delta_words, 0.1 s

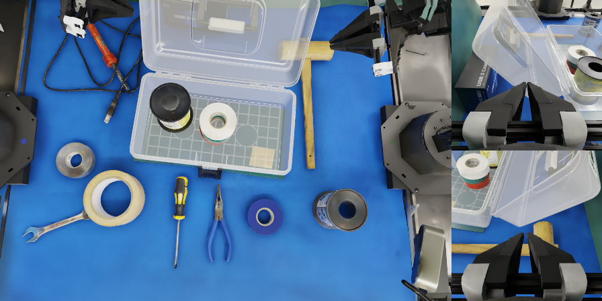R 241 536 317, -87 50 0, -4 -6 100, 3. L -162 534 374, 96 21 -18, -17 -8 -98, 0. Camera 669, 5 98 19, 100 -5 0

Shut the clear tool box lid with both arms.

R left 8 away 12 tipaway 2 ccw 4 tipleft 4 close 2 L tipaway 0
